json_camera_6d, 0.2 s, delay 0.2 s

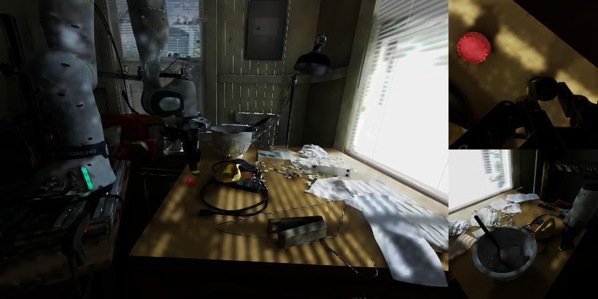R -133 73 771, 5 94 33, -56 -25 79, 29. Camera 324, 2 -96 -28
{"arm": {"position": [-0.133, 0.073, 0.771], "rotation": [-0.827, 0.223, -0.516, -0.560, -0.247, 0.791], "gripper": 0.029}}

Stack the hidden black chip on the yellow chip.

{"arm": {"position": [-0.120, 0.076, 0.774], "rotation": [-0.835, 0.234, -0.499, -0.547, -0.247, 0.800], "gripper": 0.000}}
